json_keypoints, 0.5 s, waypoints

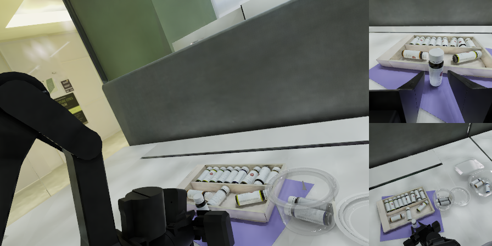R 386 -27 44, 93 14 -35, 14 -99 -2, 38. Camera 74 -336 359, 75 61 -25, 51 -78 -37
{"arm": {"points": [274.8, -43.1, 86.6, 382.0, 1.9, 45.1, 389.9, -55.4, 43.8]}}

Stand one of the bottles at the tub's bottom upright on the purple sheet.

{"arm": {"points": [291.5, -73.6, 183.9, 384.9, -50.6, 108.6, 393.6, -93.5, 119.8]}}
